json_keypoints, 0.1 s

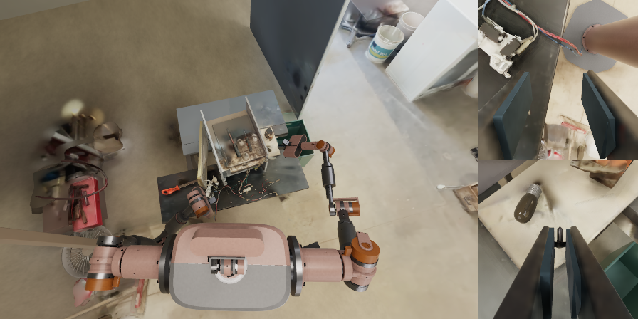R 643 -257 62, 32 59 -74, 89 -46 2, 7. L 256 149 136, 3 -8 -100, -90 -44 0, 34. Camera 18 -32 1353, 38 2 -92, 1 -100 -1
{"right": {"points": [604.7, -328.7, 150.7, 631.2, -251.2, 61.9, 655.1, -263.5, 62.4]}, "left": {"points": [252.2, 158.0, 255.2, 232.1, 137.0, 135.7, 280.5, 160.9, 135.5]}}

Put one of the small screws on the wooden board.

{"right": {"points": [622.2, -315.5, 127.8, 655.5, -239.0, 41.0, 673.1, -249.3, 41.1]}, "left": {"points": [251.9, 158.0, 255.0, 232.3, 137.1, 135.5, 280.1, 160.7, 135.4]}}
